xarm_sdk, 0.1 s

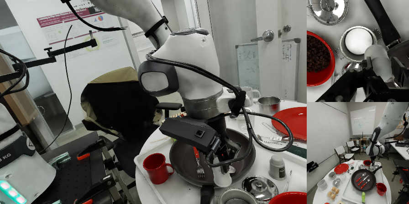R 457 -195 162, 1 -2 -100, -22 98 -2, 36. Camera 240 -477 510, 31 89 -35, 87 -41 -28
arm.set_servo_cartesian([456.9, -195.3, 162.0, -178.8, 0.5, -167.5])
arm.set_gripper_position(344)

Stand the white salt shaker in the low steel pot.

arm.set_servo_cartesian([465.5, -219.8, 139.8, -180.1, -0.1, -166.6])
arm.set_gripper_position(0)
